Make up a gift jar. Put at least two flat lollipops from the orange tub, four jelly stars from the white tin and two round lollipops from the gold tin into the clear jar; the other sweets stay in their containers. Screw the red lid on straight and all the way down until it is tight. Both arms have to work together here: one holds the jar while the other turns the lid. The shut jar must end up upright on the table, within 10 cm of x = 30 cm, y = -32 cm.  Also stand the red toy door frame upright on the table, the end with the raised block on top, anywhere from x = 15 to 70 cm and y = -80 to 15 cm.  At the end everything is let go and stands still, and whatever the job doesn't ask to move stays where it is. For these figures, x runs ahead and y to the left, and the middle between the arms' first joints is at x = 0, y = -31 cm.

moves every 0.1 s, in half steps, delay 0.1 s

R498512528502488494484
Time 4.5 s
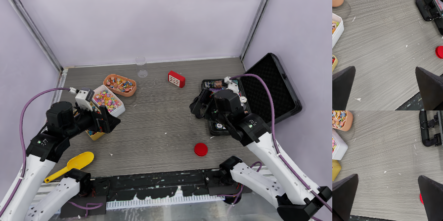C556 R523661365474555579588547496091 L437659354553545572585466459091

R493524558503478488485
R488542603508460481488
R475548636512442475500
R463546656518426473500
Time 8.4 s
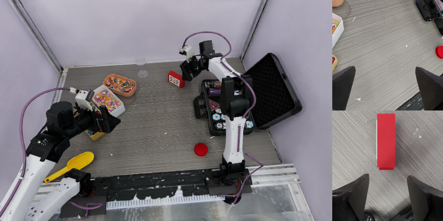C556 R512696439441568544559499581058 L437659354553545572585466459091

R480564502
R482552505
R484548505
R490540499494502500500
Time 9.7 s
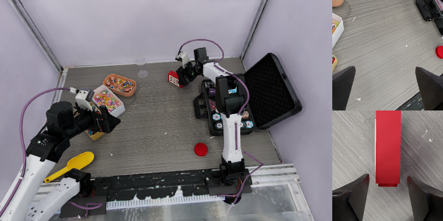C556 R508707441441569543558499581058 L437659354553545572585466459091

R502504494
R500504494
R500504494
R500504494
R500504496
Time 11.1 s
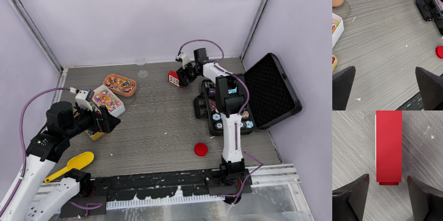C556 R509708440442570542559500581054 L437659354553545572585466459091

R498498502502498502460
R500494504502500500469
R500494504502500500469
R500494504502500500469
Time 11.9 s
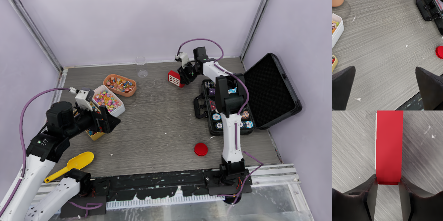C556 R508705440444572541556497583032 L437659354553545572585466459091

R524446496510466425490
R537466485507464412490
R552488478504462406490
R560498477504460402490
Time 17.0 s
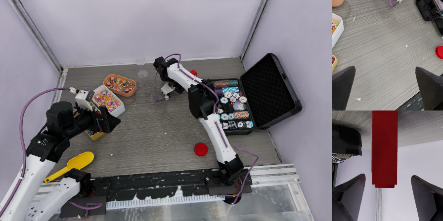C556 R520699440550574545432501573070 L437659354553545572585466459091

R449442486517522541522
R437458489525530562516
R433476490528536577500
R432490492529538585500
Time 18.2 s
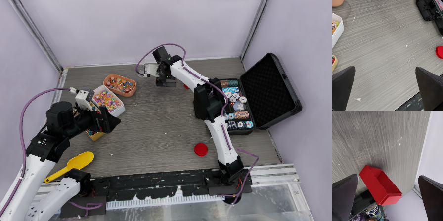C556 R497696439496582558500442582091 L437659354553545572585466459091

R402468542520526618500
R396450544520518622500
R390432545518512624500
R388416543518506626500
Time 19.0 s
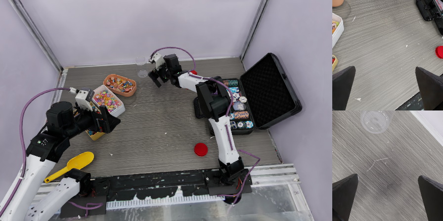C556 R474700447441546566565478573091 L437659354553545572585466459091

R435466511505488567500
R456472502504490545500
R470464502506492531500
R480462502509494519500
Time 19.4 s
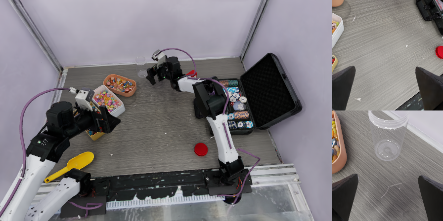C556 R466699449429528564566497575091 L437659354553545572585466459091

R486468503507496515500
R490474503507498511500
R490476503507498509500
R492480501505498506500
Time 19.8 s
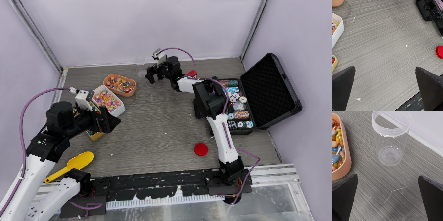C556 R465696449427524564566499575091 L437659354553545572585466459091

R494488502504498504500
R496494500
hold
hold
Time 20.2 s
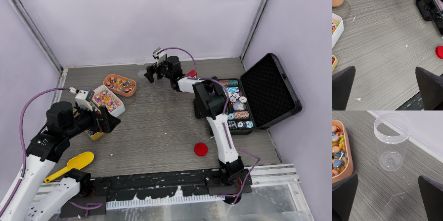C556 R464694450426520564565499576091 L437659354553545572585466459091

hold
hold
R482518519505500506500
R467532535511500513500
R447544554516500519500
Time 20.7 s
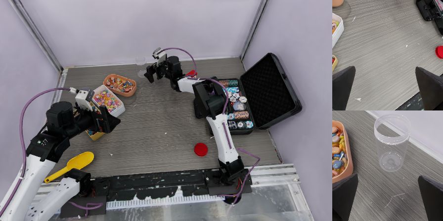C556 R463695451426519564565499576091 L437659354553545572585466459091

R439542563520500522500
R435514563518500520500
R429482558519500518500
R432460547515500513500
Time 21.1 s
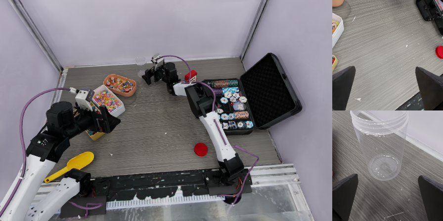C556 R457708461425511565566500575091 L437659354553545572585466459091

R441458537509500509500
R462480519
R481502509494504498500
R492518501492504495500
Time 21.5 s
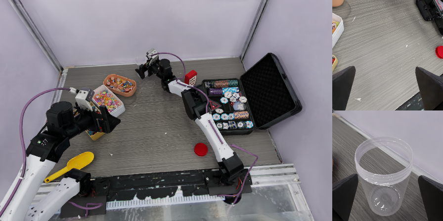C556 R449701466423500564564498577091 L437659354553545572585466459091

R494514500492504497500
R494508500494504498500
R494506500496504498500
R494502502
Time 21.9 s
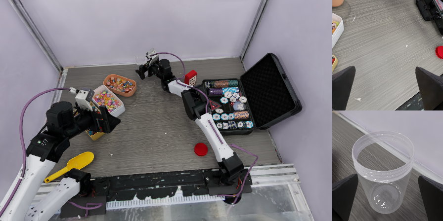C556 R449703466424502564564499576091 L437659354553545572585466459091

R494498500
R496496502
hold
hold
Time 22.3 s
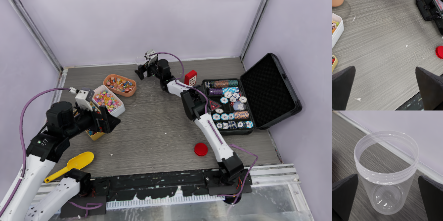C556 R448703466424504565565500576091 L437659354553545572585466459091

hold
hold
hold
R502500500500500500460
R502498500500500500460
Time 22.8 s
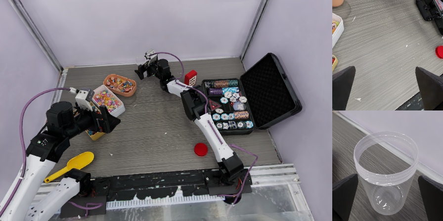C556 R448703466424504565565500576086 L437659354553545572585466459091

R502498500500500500460
R502498500500500500460
R502498500500500500460
R502498500500500500460
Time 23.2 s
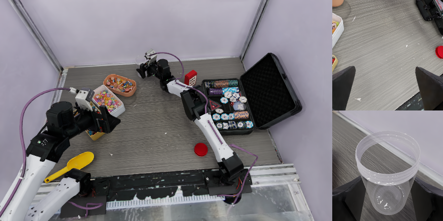C556 R448703466424504565565500576064 L437659354553545572585466459091

R509434489502496506490 L479520514491504511460
R516372479503494512490 L458538527480506522460
R537350439499490516490 L424568546465512541460
R550328406496486522490 L407580555455522555471
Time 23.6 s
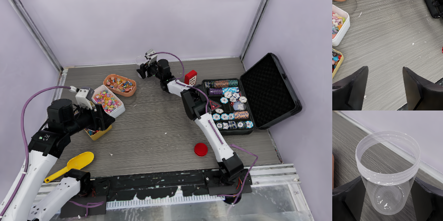C556 R448702464424506565565502576064 L432664357549553570587468463051

R566318377496482526490 L399584556453532562476
R569312367499480532490 L395588552451538564488
R556340350495476534490 L394592546450538566500
R544374335487472535490 L386588547452536570500
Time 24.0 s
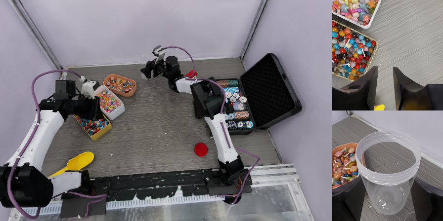C556 R459685446421506560561514578064 L417681369535582545591481463025

R515420321477466534490 L399590536454532567500
R495454315471464534490 L412588523457526563500
R471494313463464531490 L435566509468520550500
R455520310460462529490 L452544504477516540500
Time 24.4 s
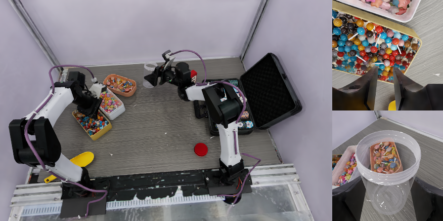C556 R464678422414504551549533581064 L404698375514597519589496454025

R431530316462464527490 L472512502490512525500
R420528329468466525490 L484494503497508516500
R410526350474470526490 L490486503499506510500
R405538366476476524490 L494484503500504506500
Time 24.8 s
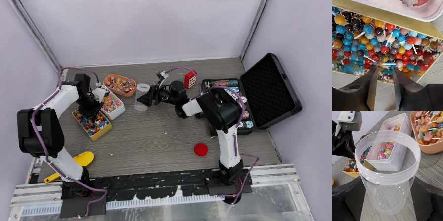C556 R454686395406505534532554578064 L400704375504599512586502450025

R413560389474480520490 L498484504500504504500
R423570405475486514490 L500486502
R445546435481492512490 L500490498
R459516459489498513490 L500496494
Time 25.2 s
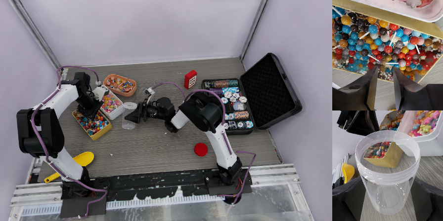C556 R440697377402504522519565574064 L399703376503599513586504449025

R477486484497500514490 L500498494
R486476497503502514490 L500498496
R492476501503502510490
R494478503503502508490
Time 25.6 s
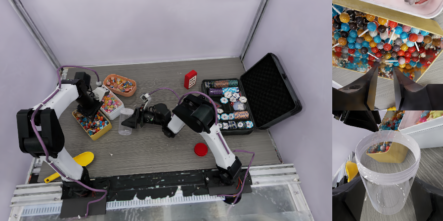C556 R436701372402503520516570570064 L399702375502599511585504448025

R494482502503502508490
R494482500503500508490
R494484500503500506490
R496490498
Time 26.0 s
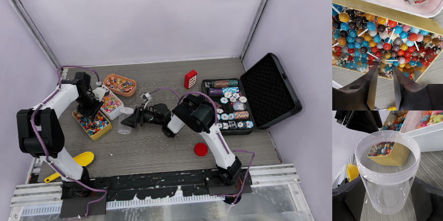C556 R436699372402500521515570570064 L399702375502599511585504448025

R498496498
hold
hold
hold
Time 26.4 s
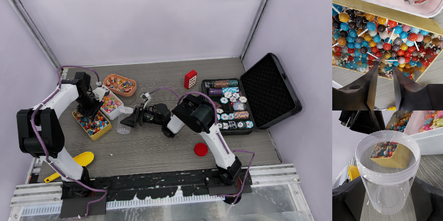C556 R435698372402499521514569571064 L399702375502599511585504448025

hold
L498528506490500501500
L495556508480500500500
L495574508474500500500
L496580500472500500500
L496558498480500500500
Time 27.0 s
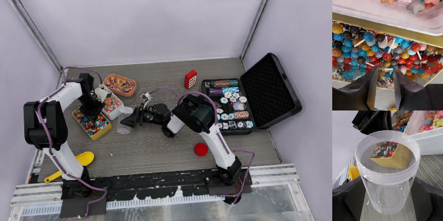C556 R435698372402499521514569571064 L399710376502600501585499448025

L496538502488500501500
L496518504494500500500
L496510502
L496504502
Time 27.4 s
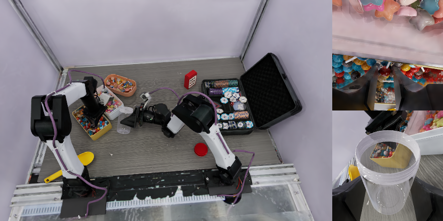C556 R435698372402499521514569571064 L399716375502600494585495448025

L496506500
L496506498
L496506498
L496504498
L496504498
L498504498
L498504498
L498504498
L498504498
L498504498
L498504498
L498504500
L498504498
L498504498
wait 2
L498502498500500500475
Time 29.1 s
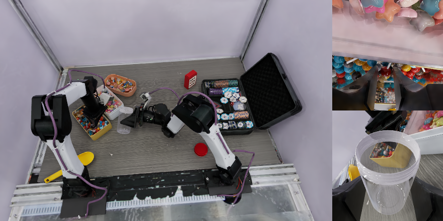C556 R435699372402499521514569571064 L399716376502600494585495447025

L500502498500500500475
L500502498498500500484
L500502498500500500489
L500502498500500500489
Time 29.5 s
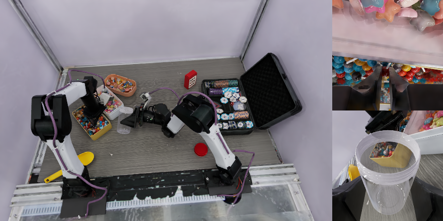C556 R435699372402499521514569571064 L399716376502600494585495447012

L500502498500500502489
L502460502514498501490
L502418504528498500490
L535388519534488501490
L565360535538476499490
L610362557530460496490
L645378566521448492490
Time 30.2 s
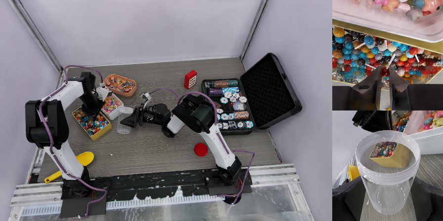C556 R435699372402499521514569571064 L403705379502600506587502450012

L659392563511438489490
L656410551501430486490
L639422537495430488490
L622422526495432490490
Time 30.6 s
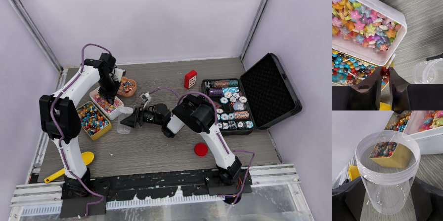C556 R435699372402499521514569571064 L427691395505599517595501469012

L590432509495444494490
L565442495494454496490
L532458479492468499490
L512466473494478502490
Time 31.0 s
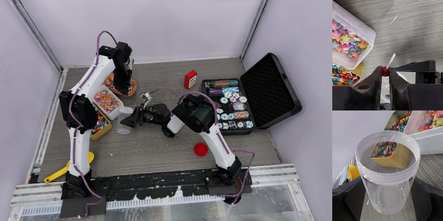C556 R435699372402499521514569571064 L442685402505598517599496490012

L504470474496486502490
L504468478500490502490
L505468484504492500490
L505470488504494500490
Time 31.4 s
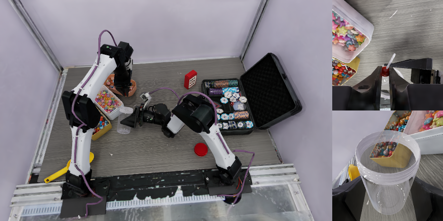C556 R435699372402499521514569571064 L442685400504599513600497496012

L507472491504496500490
L505472492506498498490
L502476496506498498490
L498484496
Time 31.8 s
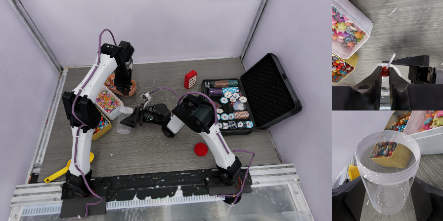C556 R435699372402499521514569571064 L443683399503599514600497498012

L496486498
L498490498
L498496498
L498504500
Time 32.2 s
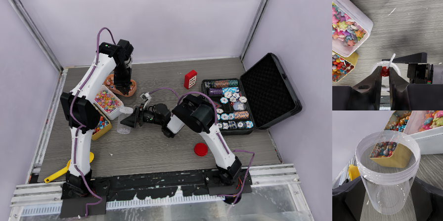C556 R435699372402499521514569571064 L443681399503599516600497499012

L500508500
L500508502
L500508502
L500506502
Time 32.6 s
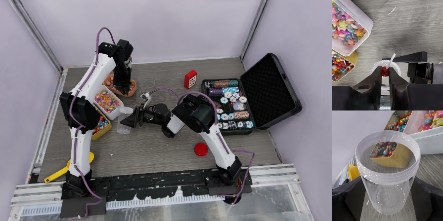C556 R435699372402499521514569571064 L443681399503599516600497499012

L500506502
L500504504
L500504504
L500504504
L502502504
L501520484490500499490
L503536464478500500490
L503552444468500499490
L508554430462500497490
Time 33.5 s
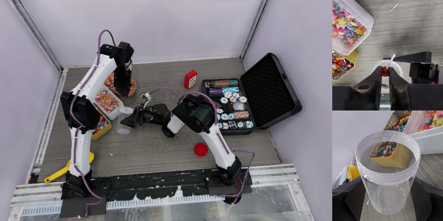C556 R435699372402499521514569571064 L442683397502599512600498499012

L510550429462500497490
L511540435464500495490
L512520453476498494490
L513510465482498495490
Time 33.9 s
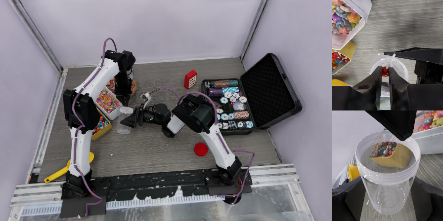C556 R435699372402499521514569571064 L442692389501600496600499499012

L512504475486498497490
L510500479490498497490
L510500481490498497490
L510500481492498497490
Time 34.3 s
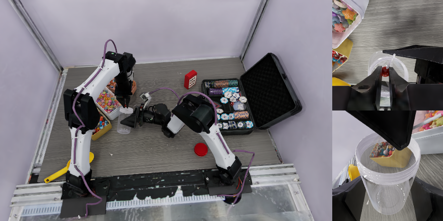C556 R435699372402499521514569571064 L442693387502600494600498499012

L509500483492500497490
L505500486494500500490
L503502492
L498502496
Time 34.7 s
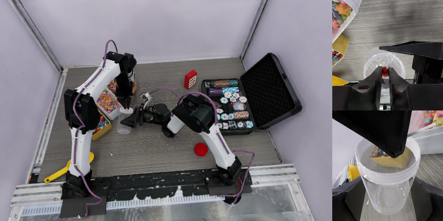C556 R435699372402499521514569571064 L443692385503600491600497499012

hold
hold
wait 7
L498502502500500500514
L500502502500500500513
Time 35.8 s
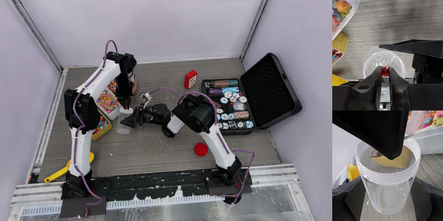C556 R435699372402499521514569571064 L443692385503599490600497500012

L500502502500500500512
hold
hold
hold
